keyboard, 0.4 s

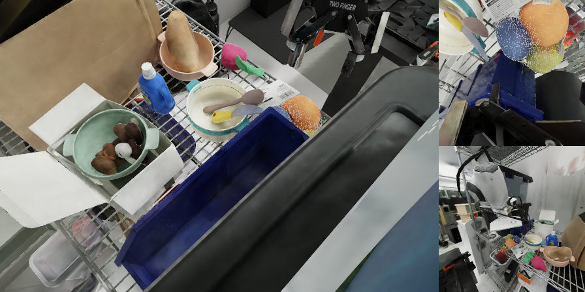R 156 388 332, -19 82 -53, 98 16 -9, 84. Camera 546, -1 89 45, 100 1 0

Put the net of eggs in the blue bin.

> d21 f28 w16 k1 e14 j1 x1
